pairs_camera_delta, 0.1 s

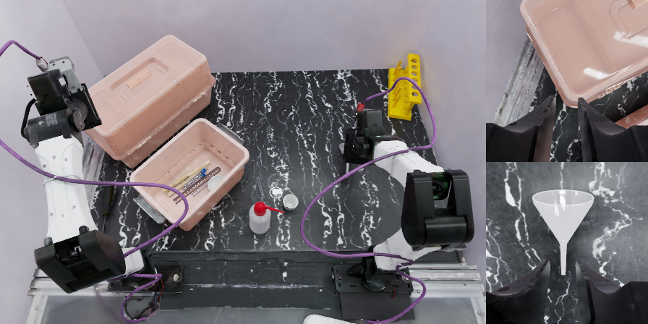R 337 -13 1018, 9 -6 99, 99 12 -8, 28. L -391 -115 827, -25 -35 90, 94 -31 14, 26. Camera 941, -3 -50 -86

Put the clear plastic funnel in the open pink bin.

R: position x=+1 y=+8 z=+15 rotation rx=-1.5 ry=-0.1 rz=-0.2 grip=+1 | L: position x=+0 y=+0 z=+0 rotation rx=-0.1 ry=+0.1 rz=+0.0
